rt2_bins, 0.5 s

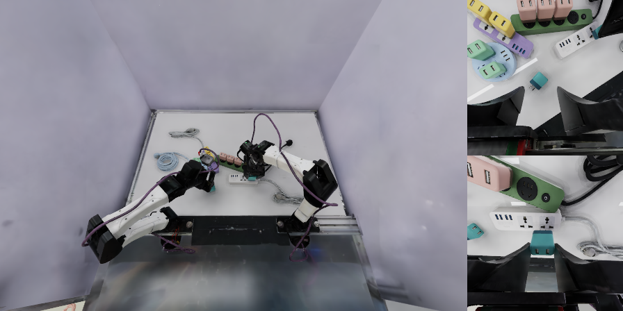R 223 -90 91, 18 4 -98, -2 -100 -4, 41. L 189 135 123, 57 -42 -71, -50 -86 11, 68. Camera -167 11 944, 52 -1 -86, -1 -100 0

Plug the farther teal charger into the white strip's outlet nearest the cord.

0 128 128 128 127 128 127 255 128 127 128 127 128 128 58
